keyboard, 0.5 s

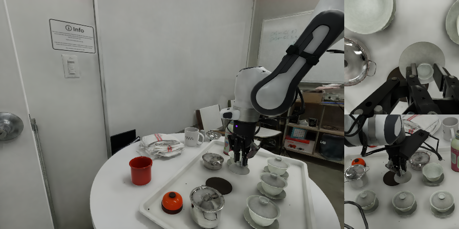R 264 331 567, 2 100 0, 43 -1 -90, 25. Camera 435, 0 26 97, 100 -2 0

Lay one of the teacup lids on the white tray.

> f24 s41 q13 x25
